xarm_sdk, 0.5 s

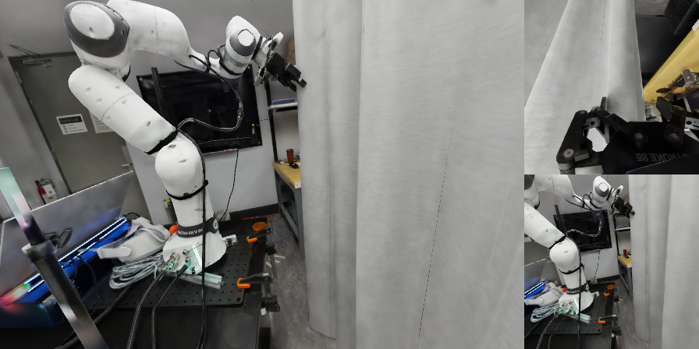R 407 340 566, 69 18 -70, -27 96 -2, 87. Camera 295 -533 468, -11 95 -28, 99 7 -13
arm.set_servo_cartesian([406.5, 340.2, 566.3, -178.1, 45.4, -162.8])
arm.set_gripper_position(843)

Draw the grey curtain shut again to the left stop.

arm.set_servo_cartesian([378.7, 492.2, 571.6, -180.1, 45.0, -164.9])
arm.set_gripper_position(839)
